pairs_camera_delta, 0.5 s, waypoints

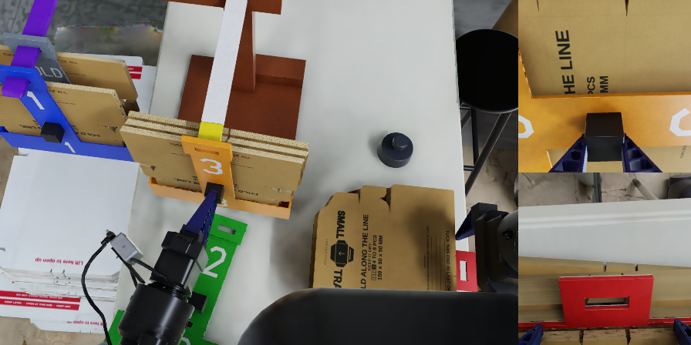R 315 149 802, -10 35 93, -10 93 -36, 95. L -72 40 788, 33 -88 35, 0 -37 -93, 26. Camera 891, 0 -36 -93

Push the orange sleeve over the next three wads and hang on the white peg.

R: rotation rx=+0.0 ry=-0.1 rz=+0.1 grip=+1 | L: position x=+22 y=-135 z=+51 rotation rx=-4.1 ry=-1.7 rz=-2.6 grip=-17
